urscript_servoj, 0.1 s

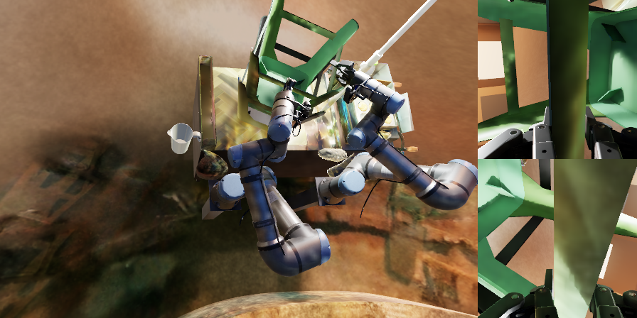R joints -49 -61 -126 -13 85 258, 457 -116 1392, 77 55 -34, 14 37 92, 30. L joints -75 -39 -130 -41 55 -253, 356 104 1386, 84 -37 -41, -37 16 -91, 30. Camera -240 544 2297, 29 -22 -93, -7 -98 21
servoj([-0.8615, -1.0623, -2.1990, -0.2295, 1.4891, 4.5039]) # right
rq_move(167) # right
servoj([-1.3116, -0.6825, -2.2664, -0.7103, 0.9670, -4.4176]) # left
rq_move(169) # left

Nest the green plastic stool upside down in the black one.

servoj([-0.8617, -1.0700, -2.2383, -0.1843, 1.4898, 4.5029]) # right
rq_move(254) # right
servoj([-1.3113, -0.6738, -2.3088, -0.6739, 0.9663, -4.4174]) # left
rq_move(255) # left
